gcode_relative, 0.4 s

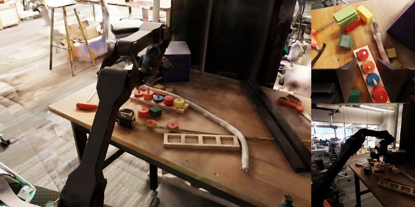R 514 133 60, 24 41 -88, 91 -40 6, 43. Camera -299 -334 519, 77 40 -50, 46 -89 0

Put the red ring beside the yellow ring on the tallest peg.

G91 G1 X-2.5 Y-96.4 Z-4.0 A1.1 B2.7 C-10.7 S42.7
